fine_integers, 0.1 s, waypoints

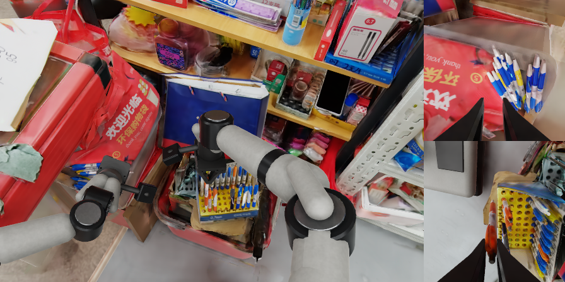R 455 -87 140, -33 1 -94, 94 12 -33, 11. L 473 151 117, 55 11 -83, -80 35 -48, 19. Camera 101 -82 970, 49 -1 -87, 1 -100 2
45453,-8742,13982,-19058,-21404,3075,1054,47275,15061,11736,-15106,20988,-3295,1873

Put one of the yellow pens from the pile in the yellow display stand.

45657,-8219,12694,-18979,-21544,3033,423,48118,15981,10705,-17266,20352,-2785,2044
